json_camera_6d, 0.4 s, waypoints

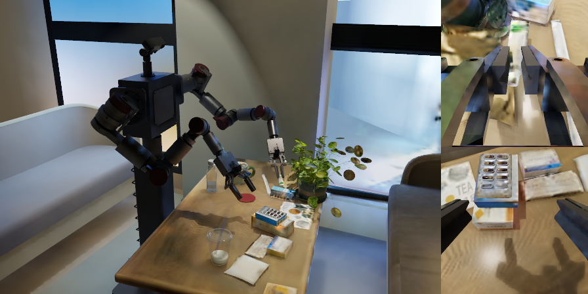R 114 201 1609, 55 82 -18, -64 27 -72, 81. L 306 144 1996, 9 91 -41, -99 12 5, 12. Camera 880, 0 -94 -34
{"right": {"position": [0.114, 0.201, 1.609], "rotation": [0.535, -0.510, -0.673, -0.643, 0.271, -0.717], "gripper": 0.081}, "left": {"position": [0.306, 0.144, 1.996], "rotation": [-0.092, -0.405, -0.910, -0.992, 0.120, 0.047], "gripper": 0.012}}

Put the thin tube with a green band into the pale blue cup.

{"right": {"position": [0.113, 0.202, 1.610], "rotation": [0.540, -0.506, -0.673, -0.645, 0.264, -0.717], "gripper": 0.082}, "left": {"position": [0.272, 0.081, 1.998], "rotation": [-0.686, -0.118, -0.718, -0.709, 0.331, 0.622], "gripper": 0.000}}
